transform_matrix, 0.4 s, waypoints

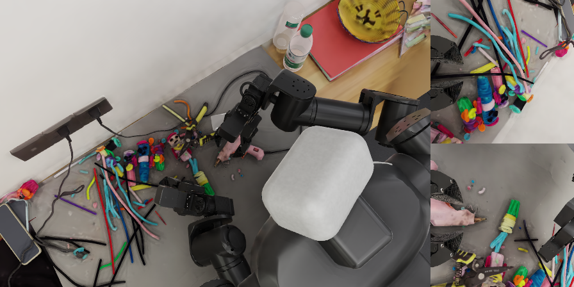R 305 -23 43, -14 48 -87, 96 28 0, 44. L 334 196 38, 59 33 -73, 61 -78 14, 24. Camera 139 155 1285, 16 -13 -98, -63 -78 0
right matrix: -0.240 0.961 -0.138 0.305 0.832 0.276 0.480 -0.023 0.500 0.001 -0.866 0.043; gripper: 0.044
left matrix: 0.530 0.607 0.593 0.334 0.526 -0.783 0.332 0.196 0.666 0.136 -0.734 0.038; gripper: 0.024

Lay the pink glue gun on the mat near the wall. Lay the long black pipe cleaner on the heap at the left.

right matrix: -0.240 0.961 -0.140 0.302 0.834 0.278 0.477 -0.012 0.497 -0.002 -0.868 0.021
left matrix: 0.501 0.649 0.573 0.353 0.562 -0.747 0.355 0.202 0.658 0.144 -0.739 0.019; gripper: 0.020
